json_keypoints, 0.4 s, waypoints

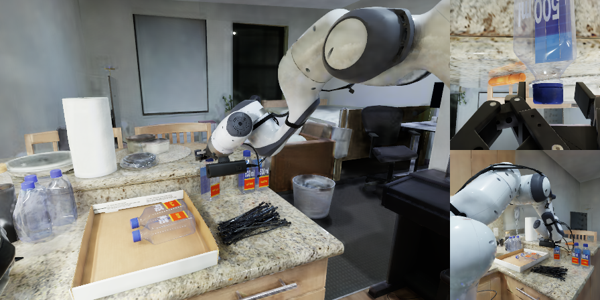R 862 85 168, 86 -7 -51, 8 100 0, 57. Camera 10 431 438, 87 -43 -25, -44 -90 -1
{"arm": {"points": [759.0, 93.6, 228.8, 859.1, 46.7, 168.2, 865.3, 123.2, 168.0]}}

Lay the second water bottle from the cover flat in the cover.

{"arm": {"points": [758.7, 93.6, 228.8, 860.3, 66.4, 168.1, 863.4, 103.6, 168.0]}}
